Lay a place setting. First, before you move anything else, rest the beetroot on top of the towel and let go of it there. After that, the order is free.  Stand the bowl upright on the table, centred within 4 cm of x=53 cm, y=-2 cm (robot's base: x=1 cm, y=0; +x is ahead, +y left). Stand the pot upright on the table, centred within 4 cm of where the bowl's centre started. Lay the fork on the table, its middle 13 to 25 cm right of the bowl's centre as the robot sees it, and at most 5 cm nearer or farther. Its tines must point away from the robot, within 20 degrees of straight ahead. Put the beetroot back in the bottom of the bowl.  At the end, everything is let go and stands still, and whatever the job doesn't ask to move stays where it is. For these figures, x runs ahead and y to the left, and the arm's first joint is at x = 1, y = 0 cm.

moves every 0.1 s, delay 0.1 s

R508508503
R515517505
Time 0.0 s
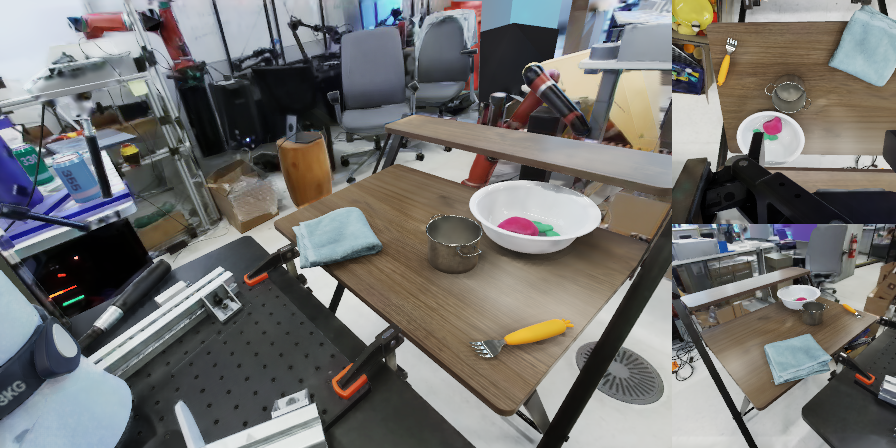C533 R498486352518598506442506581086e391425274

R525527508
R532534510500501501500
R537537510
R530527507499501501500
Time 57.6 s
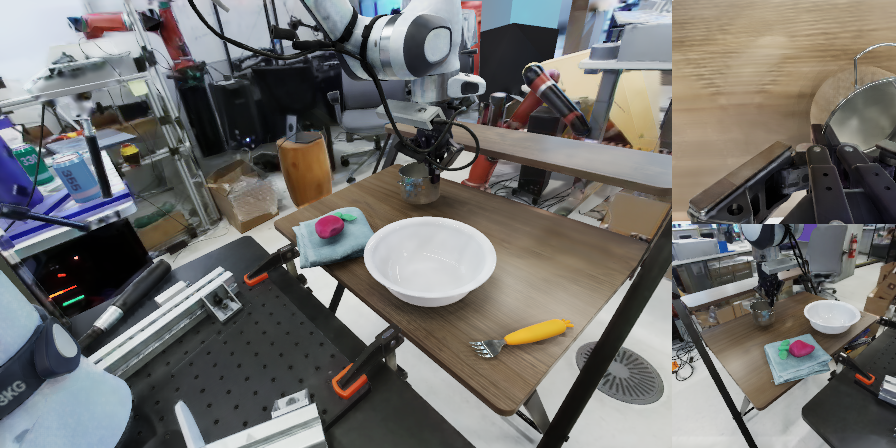C533 R543588415500600499444501583003e468464343

R502500503
R502500503
R502500503
R502500503
R502500503
R501500502
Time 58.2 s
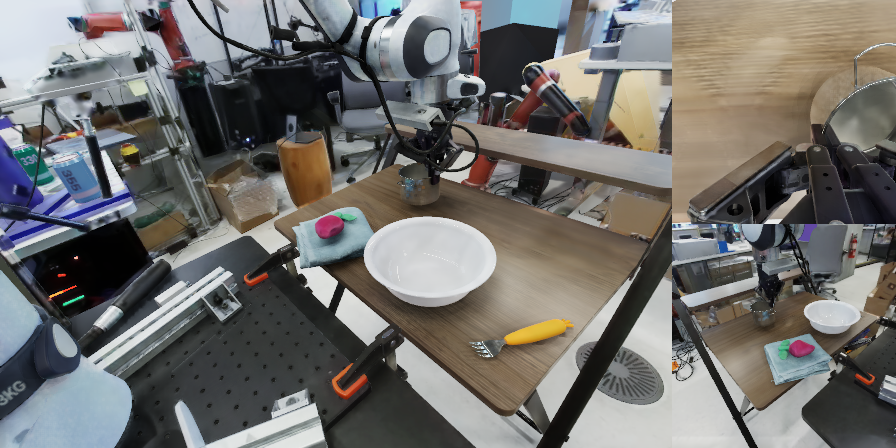C533 R543588415500600499444501583003e468464343

hold
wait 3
R506501492500501500497
R511501484500503500497
R518501472500510500497
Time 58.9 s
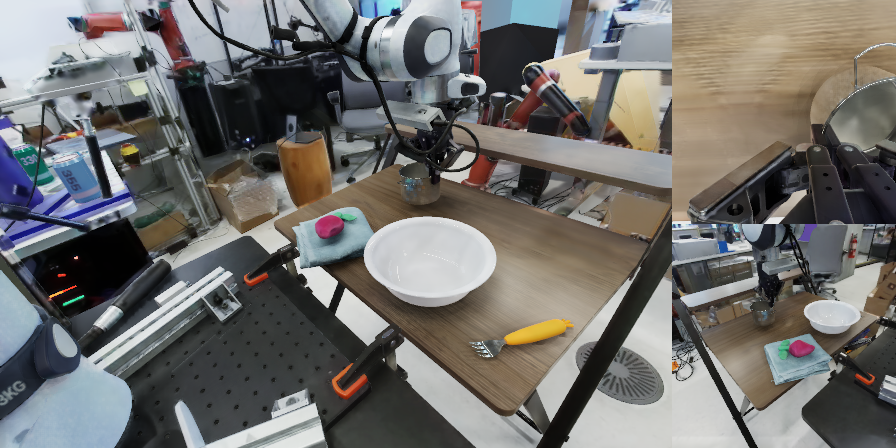C533 R544588414500600500444500583003e469464343

R522501463500516500497
R523500458500522500497
R522499458500525500497
R520498460501527501497
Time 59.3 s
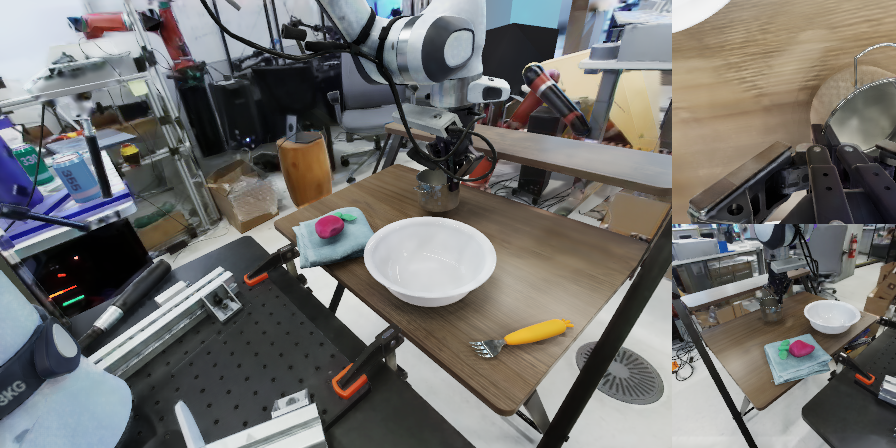C533 R552589404501600499456501590003e471464340

R518497462501527501497
R518498462501528501497
R518498462501528501497
R519499462501528501497
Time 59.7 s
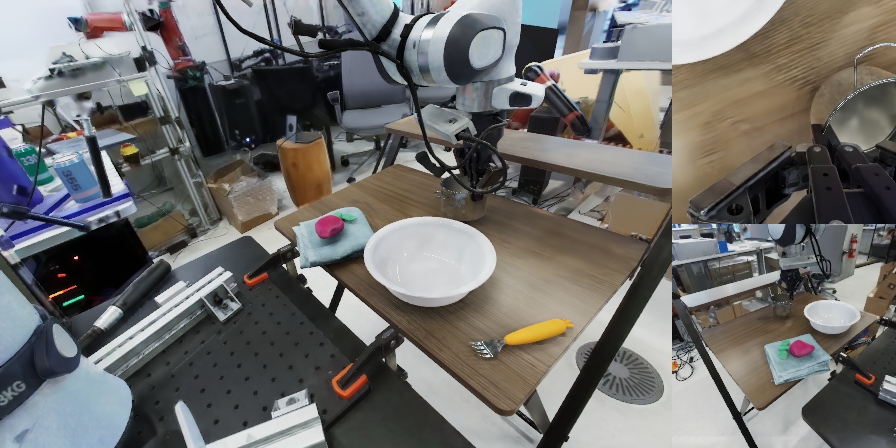C533 R559589391501600499481501598003e473463336

R519499463502528500497
R520500463502528500497
R518501466501526500497
R512501475501520501497
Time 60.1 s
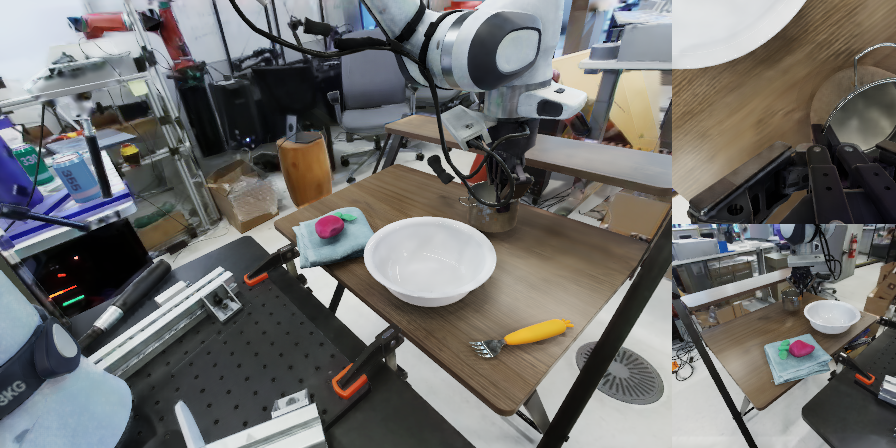C533 R566590379501600499507501600003e476462333

R510502481501515501497
R508504486501510501497
R508505487501508501497
R507506489501507501497
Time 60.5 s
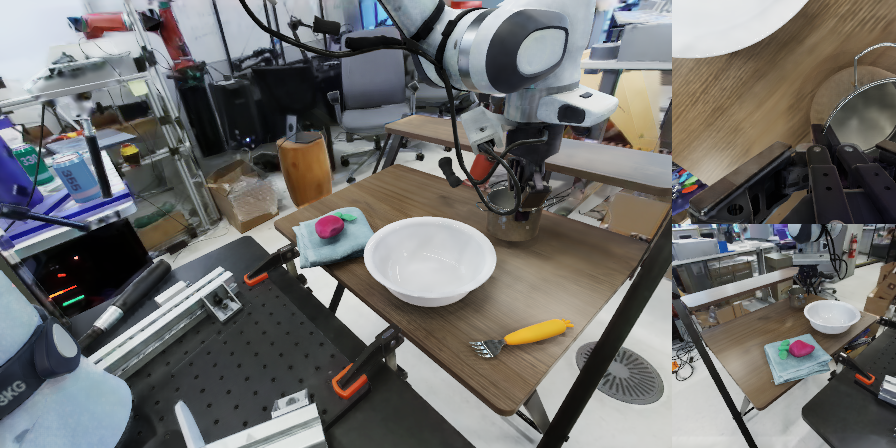C533 R570590372501600499519501598003e477462331

R507507491501506501497
R505509495501505501497
R504511498501504500497
R503513501501503500497
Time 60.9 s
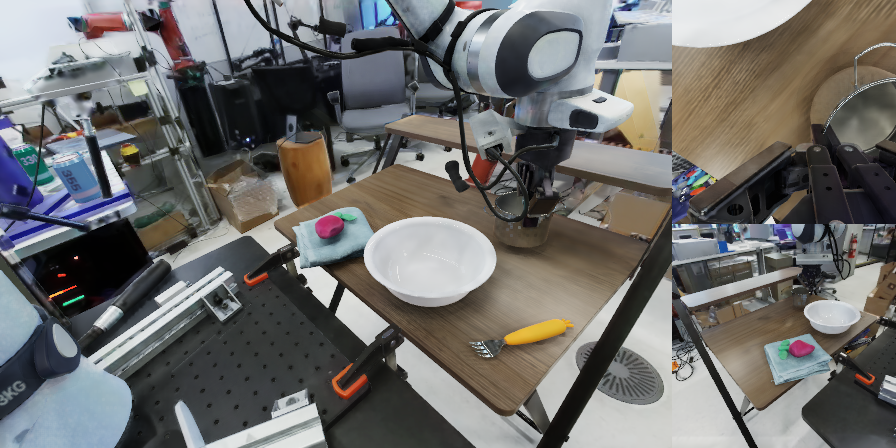C533 R572591368500600499522501597003e478463330

R503514502501503500497
R503513503501503500497
R504510503501503500497
R505507504501503500497
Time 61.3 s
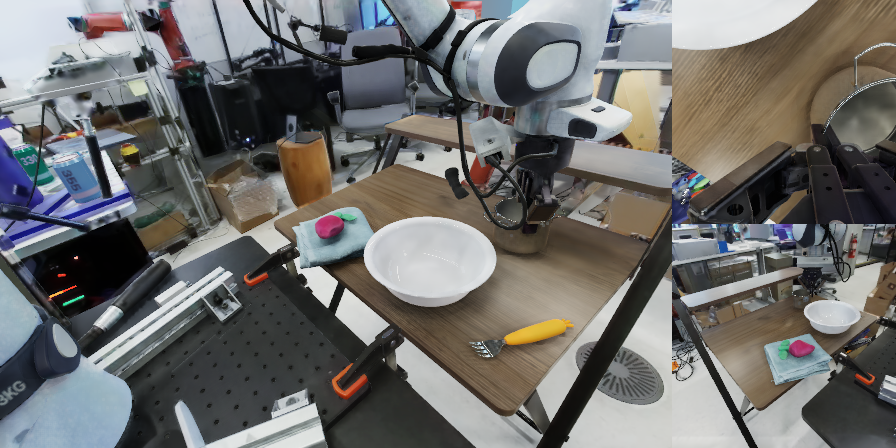C533 R571593367500600498523502597003e479464330

R505505504502503500497
R505504504502503500497
R505503504
R505504504
